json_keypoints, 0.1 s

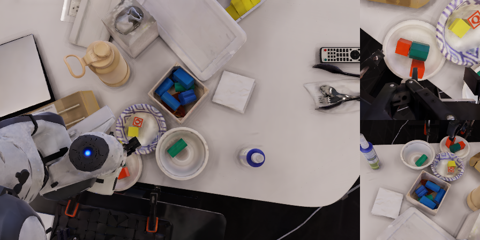R 295 3 133, -3 -2 -100, 67 -74 -1, 68. Camera 338 -153 1177, 8 1 -100, 17 -98 0
{"arm": {"points": [298.1, 4.8, 253.2, 264.8, 35.4, 133.6, 324.4, -29.7, 132.9]}}

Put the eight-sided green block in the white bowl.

{"arm": {"points": [289.4, 16.9, 255.3, 262.1, 51.2, 135.3, 313.6, -19.9, 135.4]}}
